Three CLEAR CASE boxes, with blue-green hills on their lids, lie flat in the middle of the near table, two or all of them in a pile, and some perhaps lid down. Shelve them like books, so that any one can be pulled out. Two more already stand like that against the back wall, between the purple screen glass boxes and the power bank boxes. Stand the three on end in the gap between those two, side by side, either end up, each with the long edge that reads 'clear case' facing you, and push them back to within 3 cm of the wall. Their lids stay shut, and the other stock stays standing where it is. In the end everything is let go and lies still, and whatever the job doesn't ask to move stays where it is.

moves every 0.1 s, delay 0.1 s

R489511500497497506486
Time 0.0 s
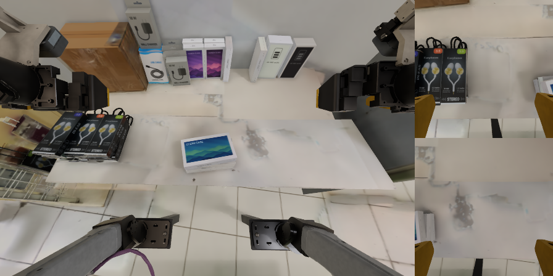C564 R569557296498588548600502500093 L434557299501587549600500498093

R479522500495493512486
R478521500495493512493
R473521501496492515486 L509511495498501494484
R469519503498491517486 L519523491497502487484
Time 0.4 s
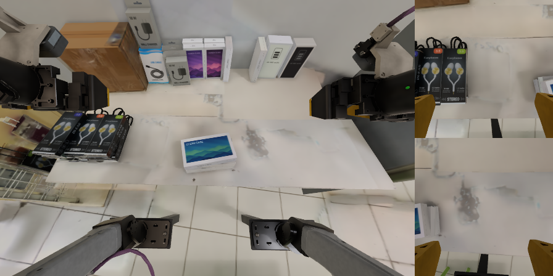C564 R564565295488591540599512503070 L434559298502588547600499497082

R470518503498491516492 L522524490497502486491
R467518503498490517485 L528520489499503482483
R465518504498489519486 L531517490502503480483
R468517504498489517493 L529514491502502481491
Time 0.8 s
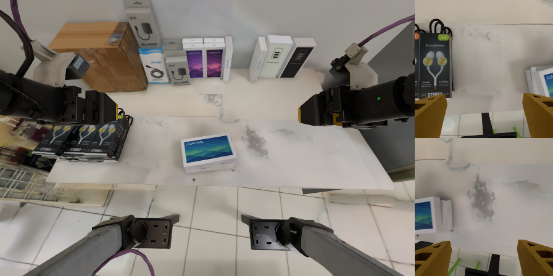C564 R558573295473590533596526508052 L440570294515590540599485496061

R466519504497488518485 L531517491501502480483
R464519504498488519486 L532518492501502478484
R467516502498489518493 L529516492501502480491
R466518502497489519486 L531516491500503479483
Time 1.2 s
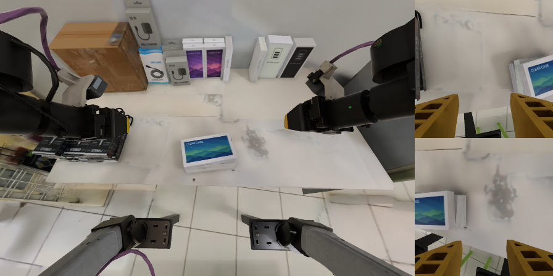C564 R551581295460588526591538512038 L447578290529589536596471496045

R464518502497488520486 L533516492501503478484
R466516501498489518492 L530514492501502480492
R465517501497488519485 L531515491500502479483
R465517501498488520486 L533515492500502477483
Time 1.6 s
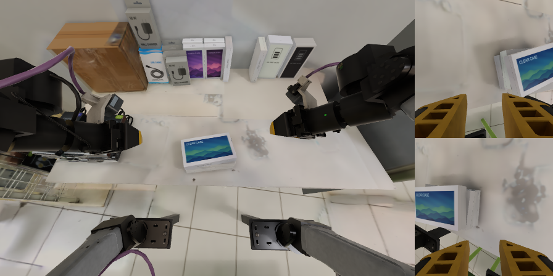C564 R544588295446583517584551516017 L453586287543584533590456496022

R468514501498490519493 L530513492500503479491
R470514499497490519490 L530512493500503479486
R472509500498491519490 L528508496502503480487
R473509499498491518500 L527508495501503480500
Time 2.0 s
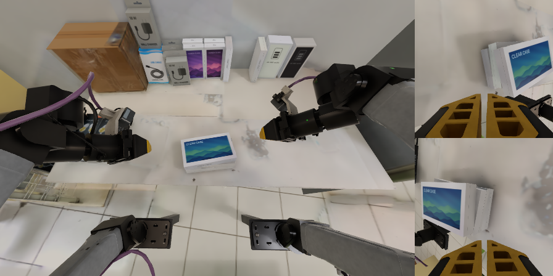C564 R537595296435575509575563520000 L460594284556578529582442498000

R477506498498492516500 L522504496501503483500
R480504497498492515500 L519501499502503484500
R482501497499493515500 L517500500501502485500
R483501496498494514500 L516502500500502486500
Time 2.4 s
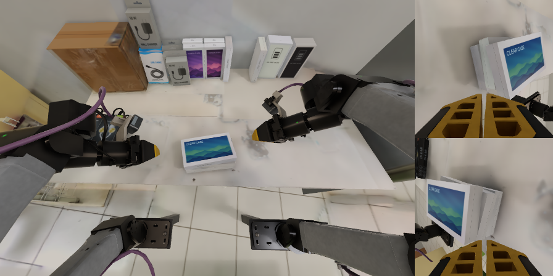C564 R534600296427568503567571522000 L464598284565571528574433496000

R484501495498494513500 L514502500499502486500
R485500495498495512500 L514502499498502487500
R485500495498495512500 L513502499498502487500
R486500494497495512500 L513502498498502487500
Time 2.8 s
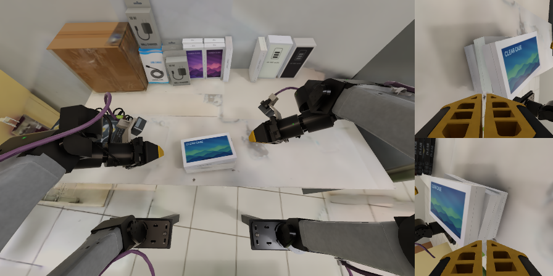C564 R532602296424565500563574523000 L466600284569567527570429496000

R487498495497496511500 L511500498499501488500
R488496495498497510500 L510497498499501490500
R489493494498498509500 L508495498499501492500
R490493494498498508500 L507494498499501493500
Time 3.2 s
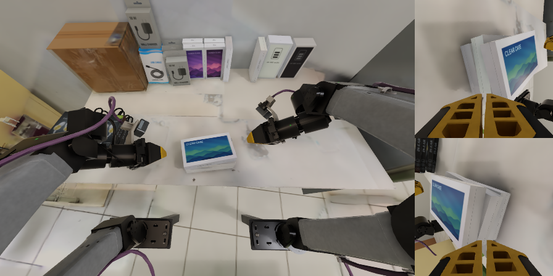C564 R531603296421562498560577524000 L467601284572564526567426496000

R490493494498498507500 L507495497499501493500
R491493495498498507500 L507495497499501493500
R492494495497499506500 L506496497499501494500
R494496495496499505500 L504497497498501496500
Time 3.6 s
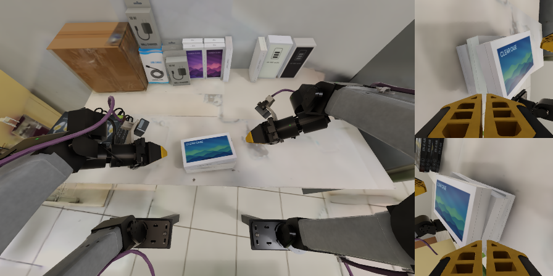C564 R530602296419559497556579526000 L468600284575561526564423495000

R497497495497500503500 L503499498498500497500
R498498497 L501500498
R500499498
hold
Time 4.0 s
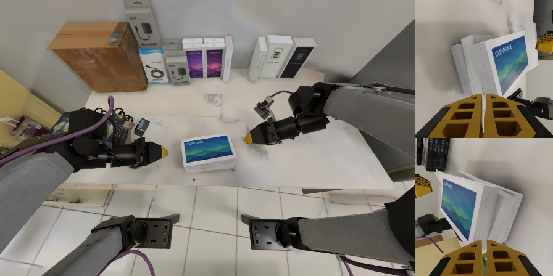C564 R529602295417556496554581524000 L469600284577559525562422496000

hold
hold
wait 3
L502506503499498501500
L505511507499495501500
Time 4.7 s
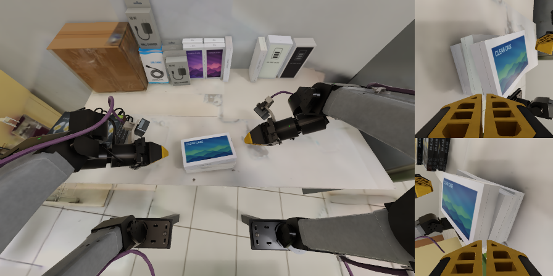C564 R529602295417556496554581523000 L469600283577559525562421497000

R498505500500502499500 L506514510499494501500
R496510500499504499500 L505511514501494502500
R495512501499505499500 L502507517504494503500
R496506506502504499500 L500504515505495503500
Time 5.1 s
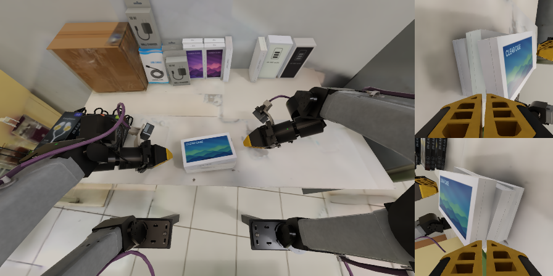C564 R528606292417556494554582517000 L471605284577559525560420506000

R497502509505504499500 L500504514505496503500
R497502510505504499500 L500503513505496503500
R496503508504504499500 L501503513504496504500
R496504508504505499500 L501504513504496504500
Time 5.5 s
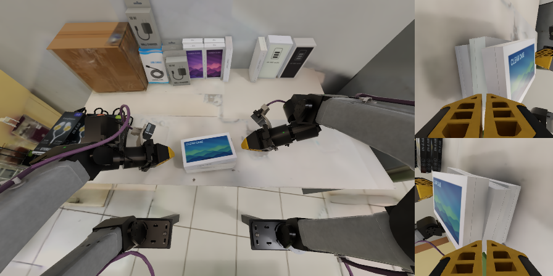C564 R527608292418557496555582515000 L472607286576559527559420508000

R496504508504505499500 L501504513505496504500
R497501509505504499500 L499503512505497504500
R498498511505503500500 L499501511505498504500
R499497511505502500500 L498498511506498504500
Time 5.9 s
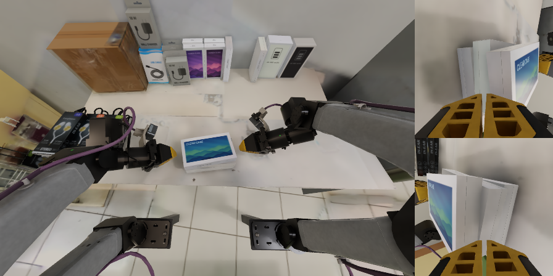C564 R526610292418557498556582513000 L473609287575559529559420510000

R499496509505501500500 L498498509505499504500
R499496508505501500500 L498498508505499504500
R499496508505501500500 L498499507505499504500
R499496507504501500500 L498498507505500503500
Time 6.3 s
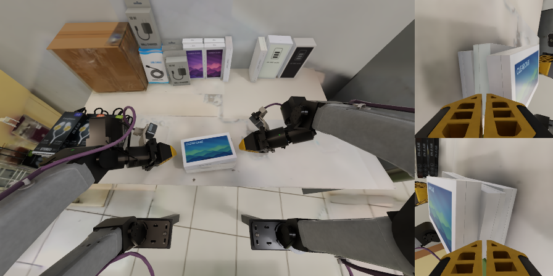C564 R526610293418557499557581514000 L473609287574560530560421510000

R500497504503501500500 L499498505504500502500
R500498502 L499498503
L500498502
L500498501
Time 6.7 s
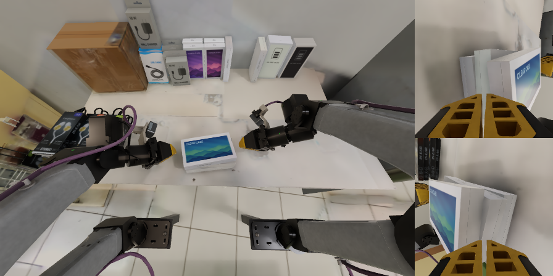C564 R526609294418557502557581516000 L472609289573560532562422508000

hold
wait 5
R493500496500497500500 L508499496500504500500
R486500493500494500500 L516499492500508500500
R481500490500491500500 L523499488500511500500
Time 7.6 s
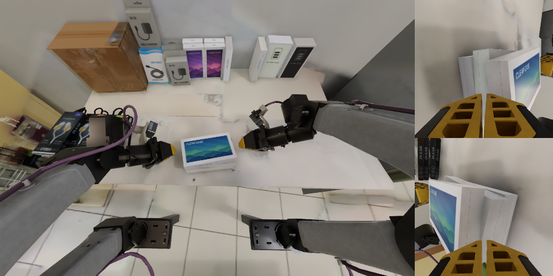C564 R524609293418557499556581517000 L474608288574560530562422505000

R480500489500491500500 L524499486500512500500
R485498491500493501500 L516497492501508499500
R489497493499495502500 L509494497501504498500
R486493492498496505500 L512490497502505494500
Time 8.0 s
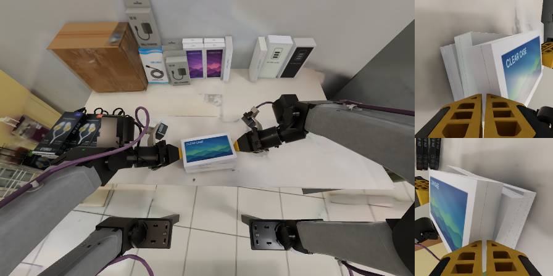C564 R520609291418558495556581520000 L479609285575562524564423500000

R484490490497496508500 L515486497503507491500
R483482491497496509500 L515478497503507490500
R483475491497496510500 L516471498503508489500
R483464493490500509500 L516461501496504487500
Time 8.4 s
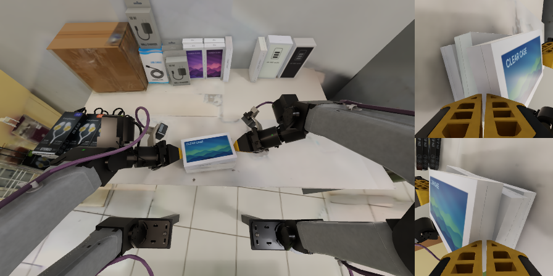C564 R520609291418558494556581519000 L479608285574562524564423500000

R483454496483504508500 L516451503490501485500
R483454501479508507500 L516452508485497484500
R483459503476511507500 L517460508480495482500
R483466503473512508500 L517472508475495481500
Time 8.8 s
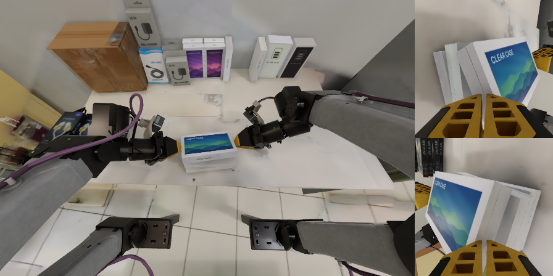C564 R520602294419558495558581505000 L478600289574562524562422510000

R483469505472512508500 L517476509473494481500
R483471510472512508500 L518474513474494481500
R483476513470513508500 L519472515475493480500
R483482515468513507500 L519474516474493480500
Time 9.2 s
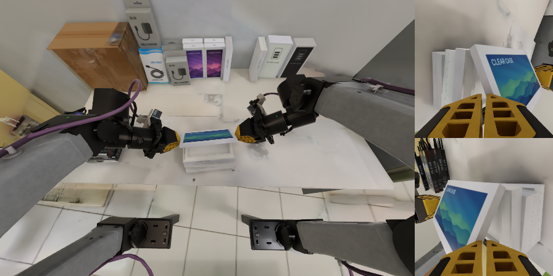C564 R520596298419559496558579482000 L478598295574564521556424533000

R483485515467513507500 L520477514472493480500
R482484517468513507500 L522477514471494479500
R482484517469513507500 L523478514471494479500
R482485517469514507500 L524479513470494479500
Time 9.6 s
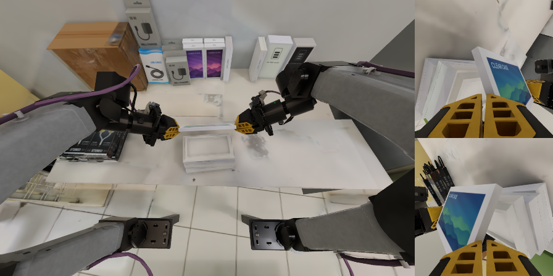C564 R520595305419559495554571454000 L477596305574565518547431555000

R482486517469514507500 L524479511470493479500
R482488517469514507500 L525479509469493479500
R482489518470513507500 L526480507468493479500
R482490516470513507500 L527481505467493480500
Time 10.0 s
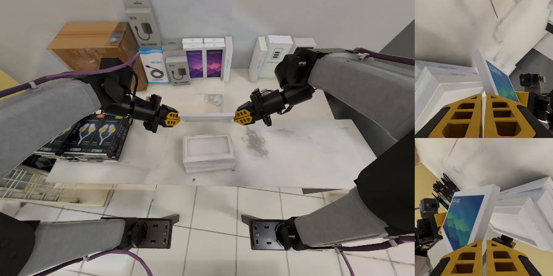C564 R520593313419558494545554429000 L477594314574565516534443575000

R482490515470514507500 L527482503467493480500
R481490512470514506500 L528482500467493480500
R481491510470514506500 L528483497466493480500
R481494507470514506500 L528487493465493480500
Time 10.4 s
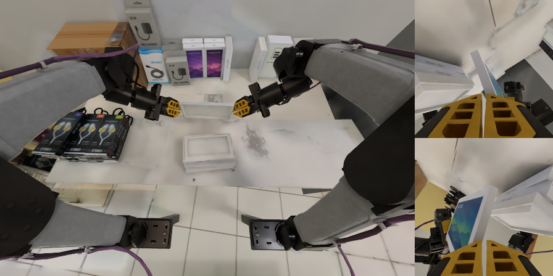C564 R520592317419559494534538414000 L477593320574565514523456587000

R481499504470514506500 L528491490465493480500
R481504501470513506500 L528496486464492480500
R481508500471513506500 L528499484464492481500
R481514499471513506500 L528502484464491481500
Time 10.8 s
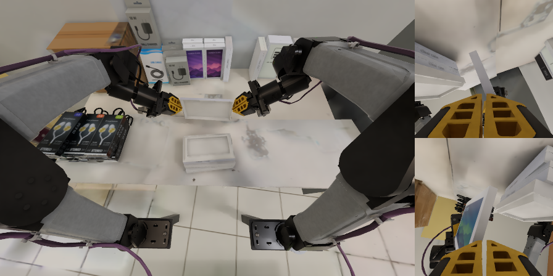C564 R520593318419558494519516403000 L477596321575565509509476597000

R480519498472514506500 L528505485465491482500
R481524497478509507500 L527508485472494482500
R481526498486505507500 L527511484478498482500
R483523501493502508500 L525513484484500483500
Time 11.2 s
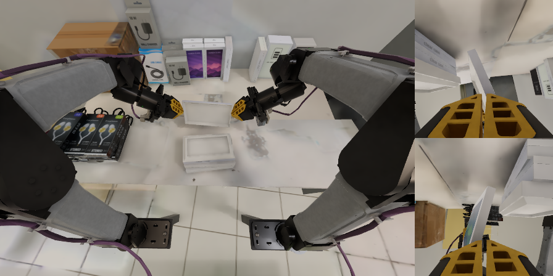C564 R519598316418556493507497400000 L479599320578562505499494600000

R488524503495501506500 L518517487487500486500
R500526506496502503500 L504522494489497492500
R504524506496502501500 L499520497490497494500
R505523504496502498500 L497519497490497497500
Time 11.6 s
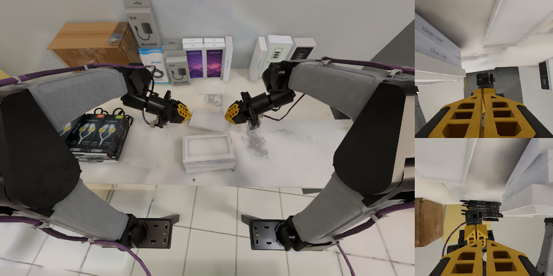C564 R514602316415552491508497400000 L484602318583556500502497600000

R507522503496502496500 L495519496490497499500
R508523503496502495500 L494520495490497501500
R510524502495502494500 L493522494490497502500
R511526502495501492500 L492524494490497504500
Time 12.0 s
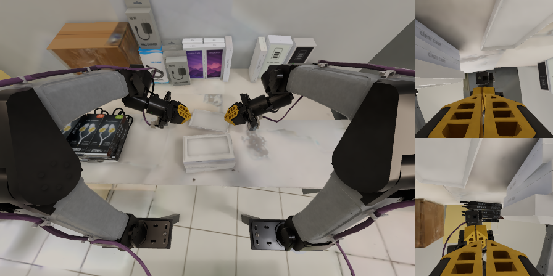C564 R514603316415552492508498400000 L484603318583556501501496600000

R511526502495501492500 L492525494489497504500
R511525502495501492500 L493522494489497503500
R510523502495502493500 L494520494489497502500
R510521502496501493500 L494519494490497501500
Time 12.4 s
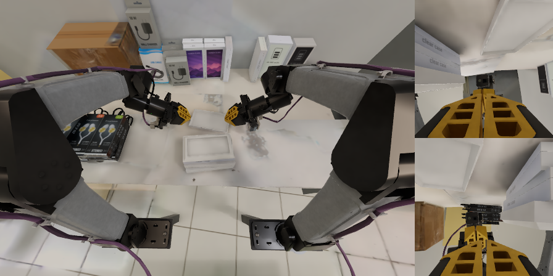C564 R515604316416553492508497400000 L483604318582558501501497600000

R509521502495502494500 L495518494490497501500
R509520501495502494500 L495518494490497501500
R508517501496501495500 L496515495491497501500
R506511501497501497500 L497509496493498501500
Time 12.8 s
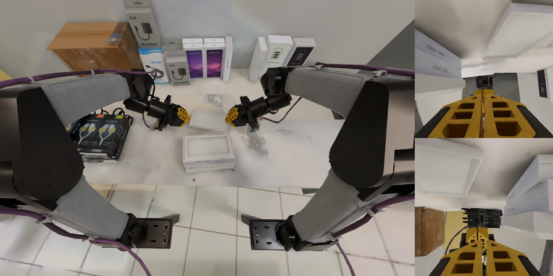C564 R516608316418556491507494400000 L482608317581558499499502600000

R503505500 L499503497496499500500
L500500498
L500499498
L500499498
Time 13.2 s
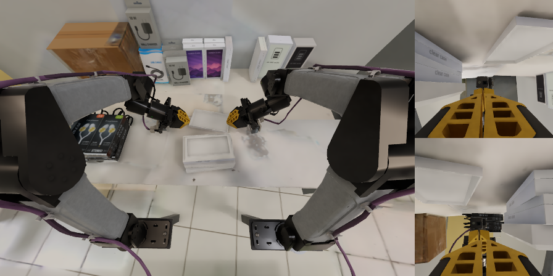C564 R517610316419557491506493400000 L482609317581559499498505600000

L500499498
L500499498
hold
hold
hold
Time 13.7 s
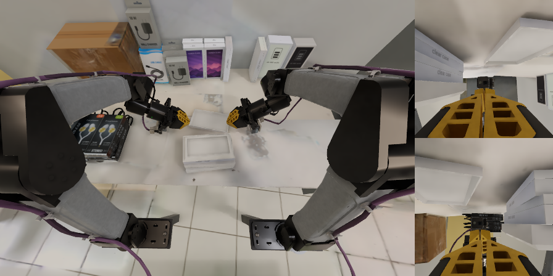C564 R517610316419557491506493400000 L482609317581559498498506600000

hold
hold
R511492496504497501500
R522486493509494501500
R531480490513491501500
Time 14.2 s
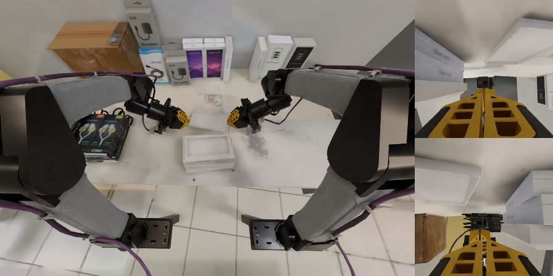C564 R520610316418557490507493400000 L482609316581559498498507600000

R534475489516489502500
R533470488519487501500
R533469485520485501500
R522474487533476502514
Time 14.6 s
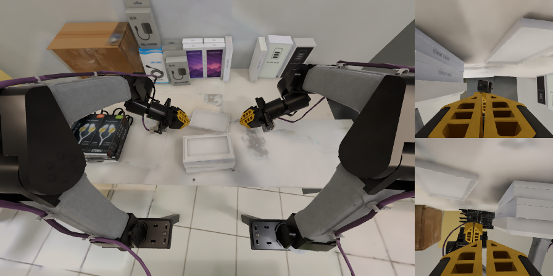C564 R531605314418556492514505401000 L482609316581559498498507600000

R511479489546467503508
R501484491556460504511
R499486494562456505500
R499486496566455505511
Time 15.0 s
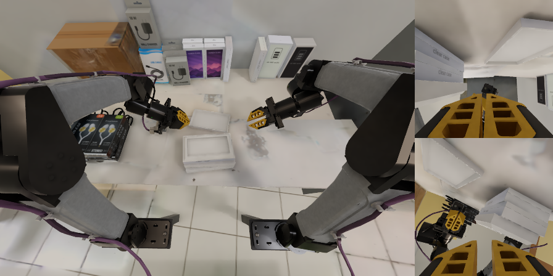C564 R534603312417555490543551425015 L482609316581559498498507600000

R499487498567455505507
R499487499568454505511
R499487499569454505507
R499487499569454506511
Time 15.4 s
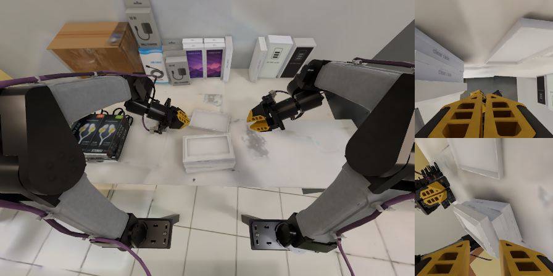C564 R534603312417556490556580478027 L482609316581559498498507600000

R499487499569454506507
R498487499570454506511
R498486500570454506507
R498486499570454506511
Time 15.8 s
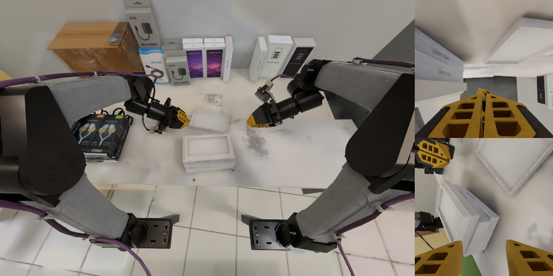C564 R534603311418556490545575548040 L482609317581559498498506600000

R498486499570453506507
R498486505561465504500
R498486510551478502500
R498487515544488502500
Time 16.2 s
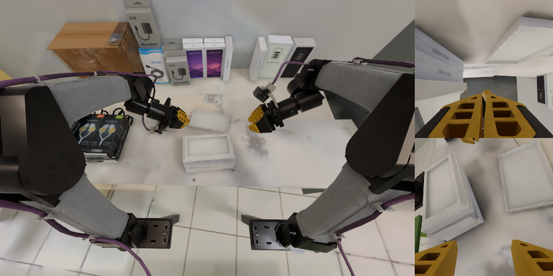C564 R535603312418557492517539591047 L482609317581559498498506600000

R498488517540493502500
R497489520539495503500
R497489521538496504500
R497487520538497505500
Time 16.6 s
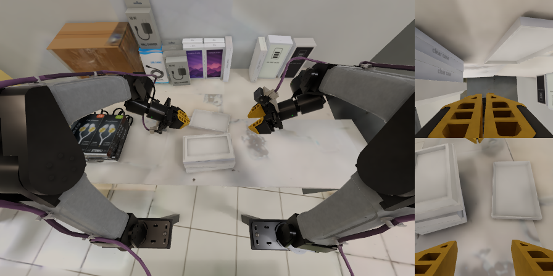C564 R534604314418558503512512599047 L482609317581558498498506600000

R498485520539497505500
R498483518539497505500 L495498499506505502500
R497482518540496504500 L490496498512510503500
R497482515540496504500 L485495497516514504500
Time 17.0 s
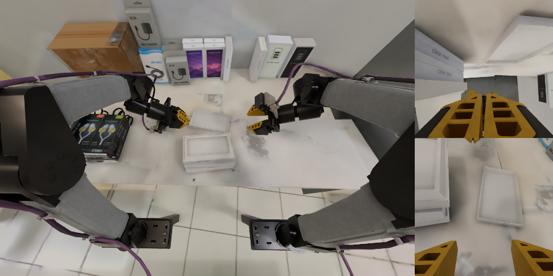C564 R534606316417554517511486598047 L481608317581558498502501600000

R497482514540495504500 L482497494518516506500
R498481511541495503500 L481499491518518508500
R498480510541495503500 L481501489518519509500
R497479506542494502500 L483501488518519509500
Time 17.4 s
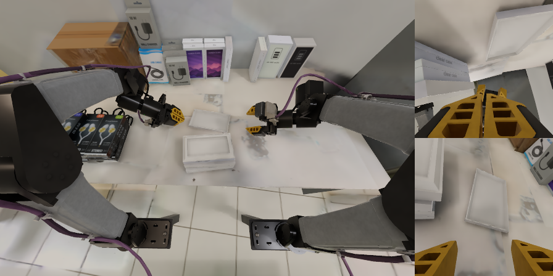C564 R534608316416547528510462592047 L477605317579561498516482597000

R497478504542494502500 L483501486518519509500
R497478501542493501500 L487502482519519509500
R497478498542493500500 L490501480520519509500
R496477495542493500500 L492499477521520509500
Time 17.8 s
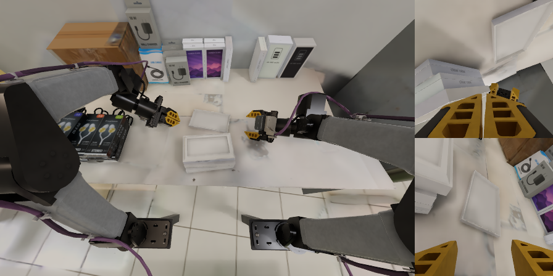C564 R533609313415538536507440579047 L473606315576565496533467588000

R495477493543493499500 L493498474522519509500
R495477490543492498500 L494498474522519510500
R495477488543492498500 L495499474523519510500
R495477484543492497500 L495500478524519510500
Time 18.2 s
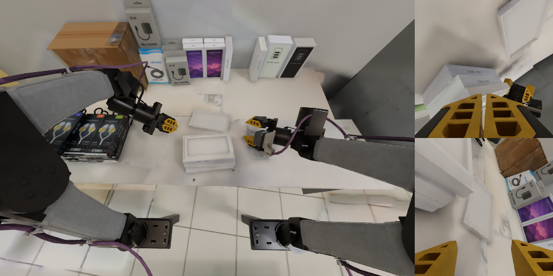C564 R532610307413527542504419559047 L472606307572570496550453572000

R495478481543492497500 L495501480525520509500
R494478480543492496500 L497502484525519509500
R495477482541493496500 L498504488523518509500
R495479484537493495500 L499504491520515508500
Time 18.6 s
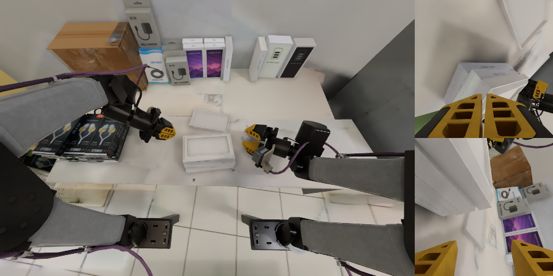C564 R530610300412516544500406535047 L471606302568573497562443554000

R495483490528494496500 L499505494522516508500
R493489494521494497500 L500506495523517508500
R494491497515495498500 L500504497519513508500
R493495496512495499500 L501504499519513507500
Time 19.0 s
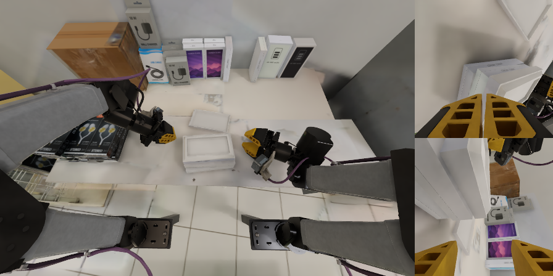C564 R530609299411513544498403524047 L472607300566575499570439538000

R492495495511494499500 L500505499520513508500
R491496494509494499500 L500505498519512507500
R490496493509494499500 L501504499520513507500
R489497493509494499500 L501504501522514507500
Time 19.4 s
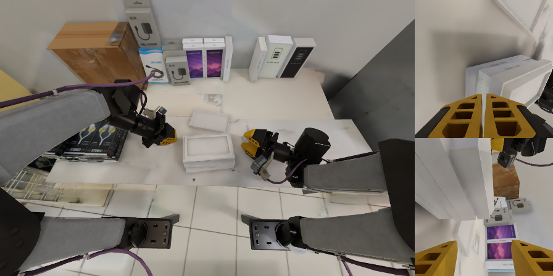C564 R529610299410512543497402521047 L472609299564577501574437523000

R489498493509494499500 L501504501520513507500
R491496493508495499500 L499503501516509507500
R493493495509496499500 L498501503512505506500
R495493495508496499500 L498501502510503505500
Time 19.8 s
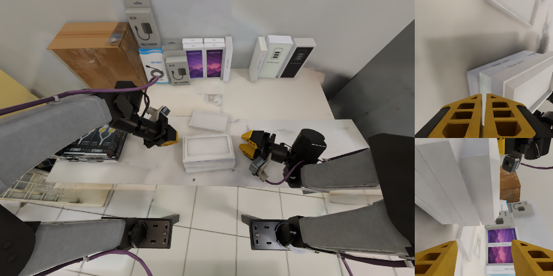C564 R528611298410512541497402521047 L473610299563578504577437510000

R495493496508496499500 L498500501508502504500
R495493495508496499500 L498500501508502504500
R495493496507496499500 L499499502506502503500
R495494496507497500500 L499500502504501502500
